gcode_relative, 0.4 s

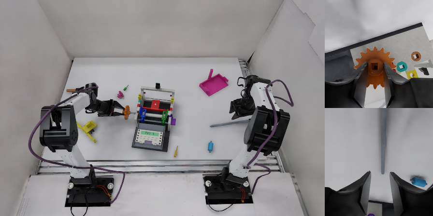R 313 -377 94, 4 -8 -100, -99 -13 -3, 30. L 350 187 72, 19 -56 -81, 94 -14 31, 26. Camera -170 -14 946, 53 -1 -85, -1 -100 0

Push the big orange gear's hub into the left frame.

T1 G91 G1 X0.0 Y0.0 Z0.0 A0.0 B0.0 C0.0 S29.7
T2 G91 G1 X-0.2 Y0.4 Z1.2 A-0.4 B0.6 C-0.2 S0.0
